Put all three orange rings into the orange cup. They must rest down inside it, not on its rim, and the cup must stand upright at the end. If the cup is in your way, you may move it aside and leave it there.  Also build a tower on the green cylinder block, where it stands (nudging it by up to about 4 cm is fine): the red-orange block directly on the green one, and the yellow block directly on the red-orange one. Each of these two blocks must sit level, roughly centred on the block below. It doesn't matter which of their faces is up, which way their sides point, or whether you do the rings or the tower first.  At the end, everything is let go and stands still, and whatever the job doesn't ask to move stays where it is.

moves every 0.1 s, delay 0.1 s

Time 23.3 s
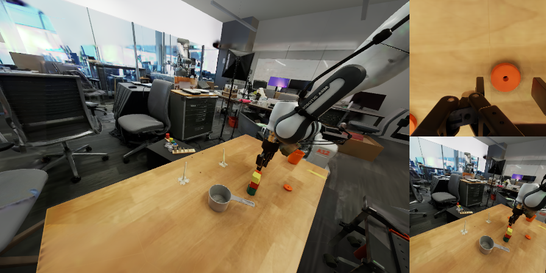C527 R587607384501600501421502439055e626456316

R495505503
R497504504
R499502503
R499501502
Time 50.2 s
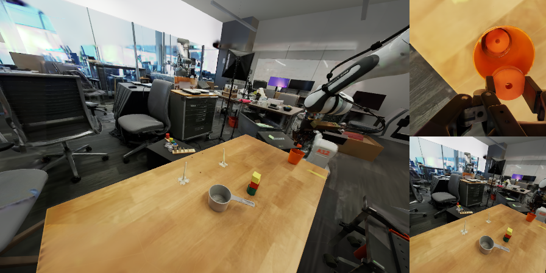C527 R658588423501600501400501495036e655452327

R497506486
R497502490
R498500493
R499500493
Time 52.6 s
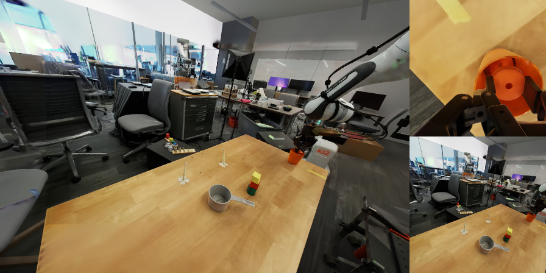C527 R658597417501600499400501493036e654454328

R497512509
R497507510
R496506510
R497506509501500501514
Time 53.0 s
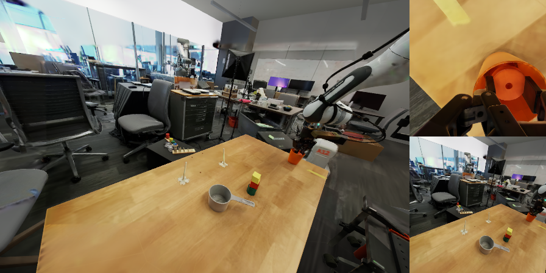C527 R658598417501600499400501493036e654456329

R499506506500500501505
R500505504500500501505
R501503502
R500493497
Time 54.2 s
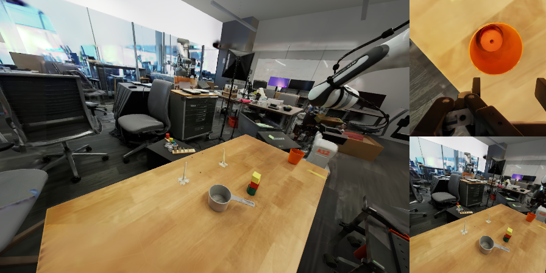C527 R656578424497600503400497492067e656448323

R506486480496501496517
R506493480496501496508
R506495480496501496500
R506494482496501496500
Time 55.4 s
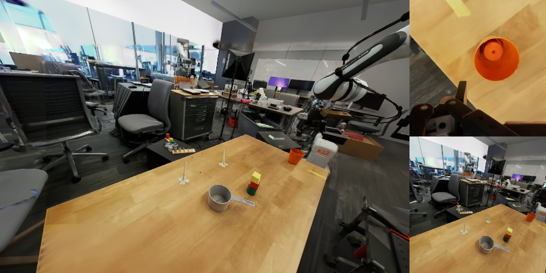C527 R657572418500600499400500494088e656443318

R499502503
R499502503
R499502503
R499502503
R499502503
R500502503
R500502503
R500502503
R500502503
R500501503
R500501503
R500500503
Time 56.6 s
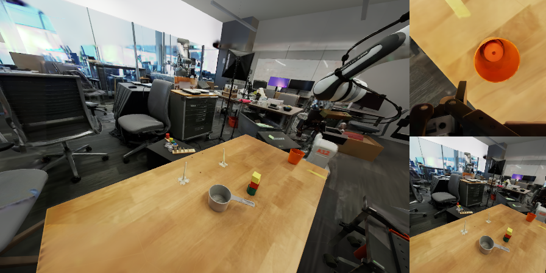C527 R657572418500600499400500493088e656443318

hold
hold
hold
hold
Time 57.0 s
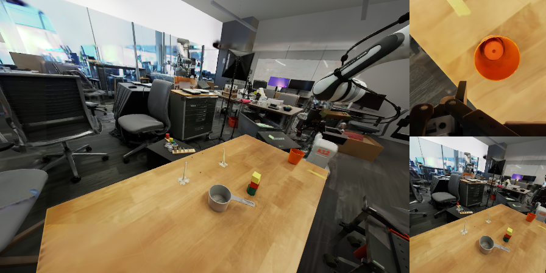C527 R657572419500600500400500493088e656443318

hold
hold
hold
hold
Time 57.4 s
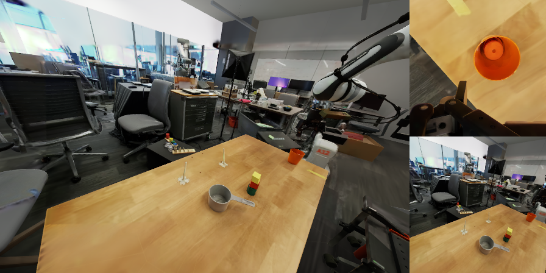C527 R657572419500600500400500493088e656443318

hold
hold
hold
hold
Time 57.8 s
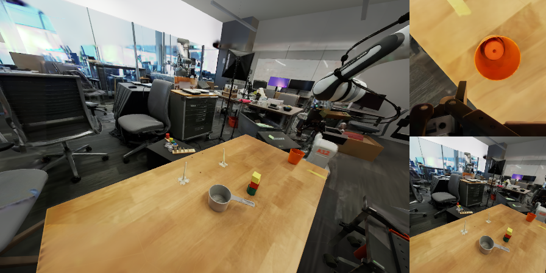C527 R657572419500600500400500494088e656443318

hold
hold
hold
hold
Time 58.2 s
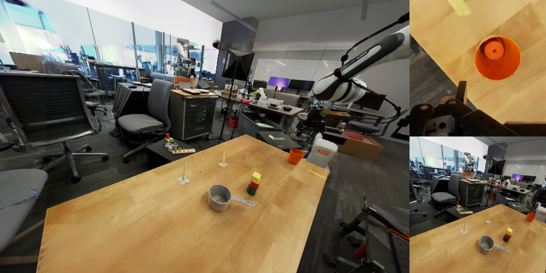C527 R658572419500600500400500494088e656443318

done
